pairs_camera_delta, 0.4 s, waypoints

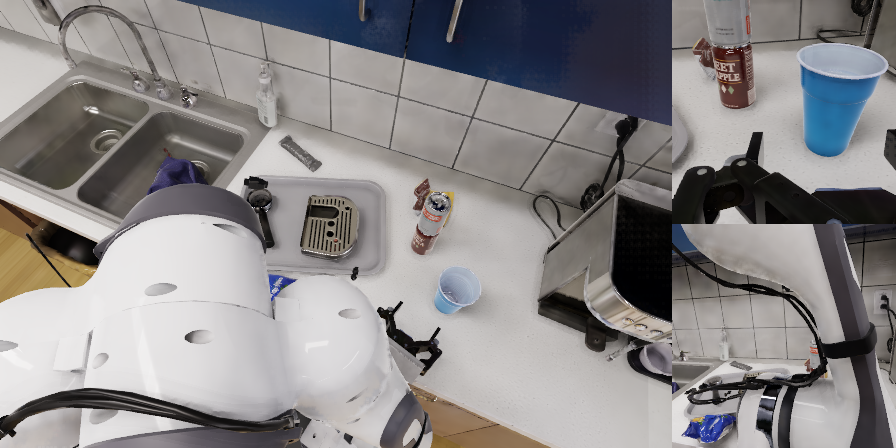R 178 197 798, 61 -50 62, 78 51 -36, 87. Camera 1003, 0 -54 -84

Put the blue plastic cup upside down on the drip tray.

position x=+7 y=+14 z=-12 rotation rx=+1.8 ry=+2.1 rz=+5.0 grip=-1
